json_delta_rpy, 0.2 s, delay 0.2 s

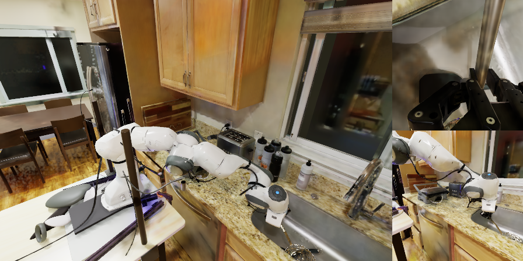R 549 -601 230, 47 6 -88, 79 -48 39, 18. Camera -226 -831 1089, 58 69 -44, 76 -65 0

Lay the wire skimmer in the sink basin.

{"arm": {"position": {"x": -0.4, "y": -0.3, "z": -10.9}, "grip": 0.01}}
